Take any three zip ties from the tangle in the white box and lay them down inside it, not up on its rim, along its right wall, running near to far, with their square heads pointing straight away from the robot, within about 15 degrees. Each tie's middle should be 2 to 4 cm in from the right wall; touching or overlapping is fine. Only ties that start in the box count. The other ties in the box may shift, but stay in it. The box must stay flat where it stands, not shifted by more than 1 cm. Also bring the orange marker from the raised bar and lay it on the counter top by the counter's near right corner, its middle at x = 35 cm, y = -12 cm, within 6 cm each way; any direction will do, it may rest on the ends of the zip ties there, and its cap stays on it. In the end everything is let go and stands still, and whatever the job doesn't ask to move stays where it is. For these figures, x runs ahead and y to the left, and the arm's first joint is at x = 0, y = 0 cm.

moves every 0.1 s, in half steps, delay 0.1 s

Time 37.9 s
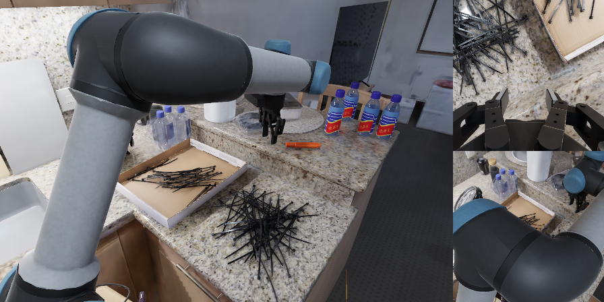C531 R539604450500600501468499595050

R643496562500544500500
R628496553500540500500
R614496545500536500500
R577498530500524500500
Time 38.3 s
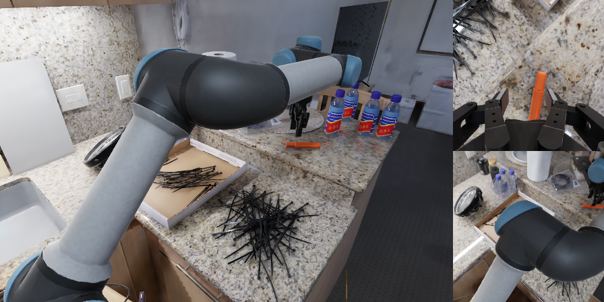C531 R563603461500600501494499600050

R556500519500516500500
R524502508499508502500
R513502502
hold
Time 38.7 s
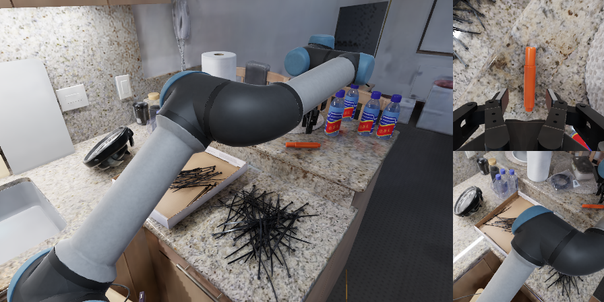C531 R572603465500600501504499600050

hold
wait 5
R500512500
R500524503
R502550507
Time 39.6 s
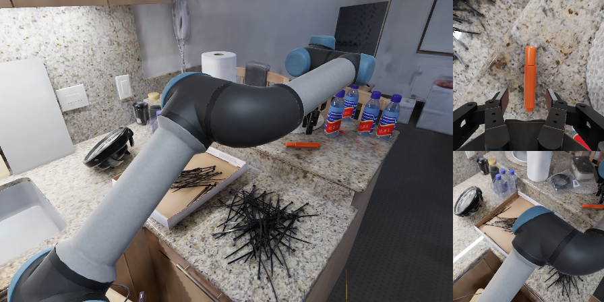C531 R573604465500600501504499600050

R503570510
R500574507
R498564503
R496544502
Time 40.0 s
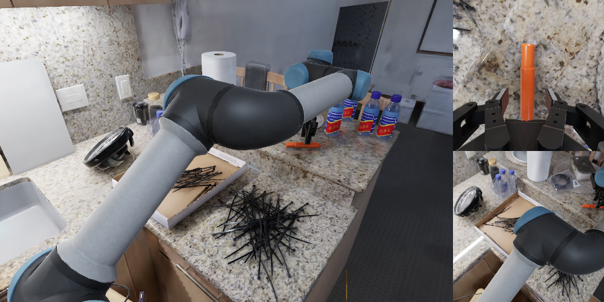C531 R573615466500600501504499600050

R496534502
R497518500
R497510500
R497504500
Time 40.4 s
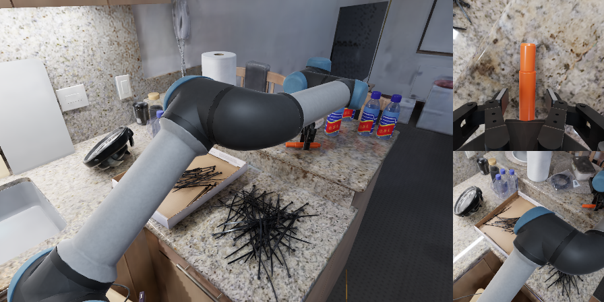C531 R573620466500600501504499600050

hold
R499500502500500500460
R498496503500500500460
R499496502500500500460
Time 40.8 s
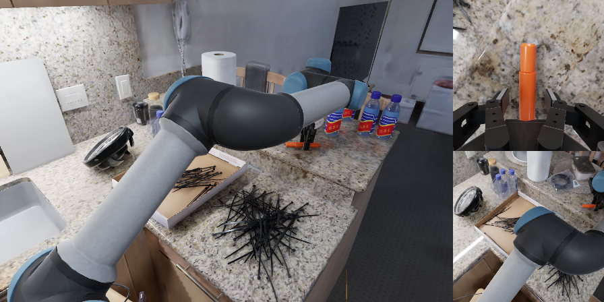C531 R573620466500600501504499600041

R499498502500500500467
R499500502500500500479
R499500502500500500479
R498486499500500500479
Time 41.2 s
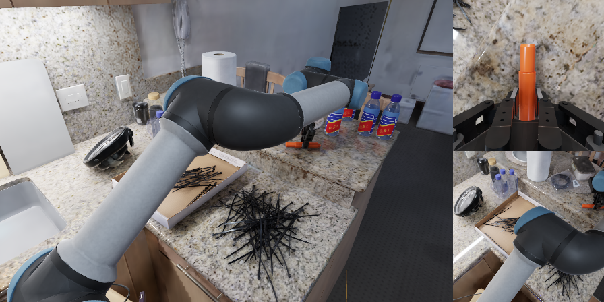C531 R573620466500600501504499600021

R498474499
R488450486
R481432476
R479434472
